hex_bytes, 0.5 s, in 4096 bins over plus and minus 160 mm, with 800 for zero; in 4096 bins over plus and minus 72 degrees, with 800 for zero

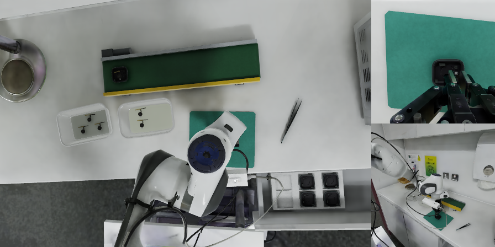R -55 875 -63, 0 100 0, -100 0 -8, 12. Camera 917, -17 99 -1, 99 17 0

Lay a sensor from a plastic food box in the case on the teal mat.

7FD805831800800800FFF
